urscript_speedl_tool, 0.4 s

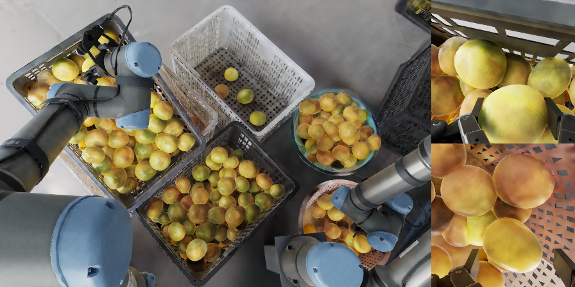R 655 1207 -11, 6 91 -41, 62 -36 -70, 79. L -311 794 482, -64 69 35, 48 1 88, 62. Camera 1332, 6 95 30, 100 -6 0

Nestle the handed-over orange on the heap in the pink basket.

speedl(in_tool([-0.007, 0.001, -0.027, 0.01, -0.01, -0.01]), a=5) # right
rq_move(1) # right
speedl(in_tool([0.001, -0.002, -0.047, 0.00, 0.00, 0.00]), a=5) # left
rq_move(193) # left
